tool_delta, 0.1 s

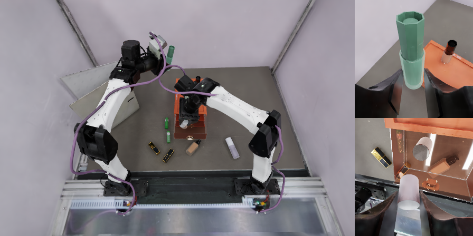R 6 730 407, -27 95 18, 96 27 1, 29. L -66 573 619, 73 27 63, 63 11 -77, 30. Camera 924, -3 86 51, 100 4 0

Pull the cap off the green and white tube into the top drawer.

R502504509495503500471 L515505533482517500470
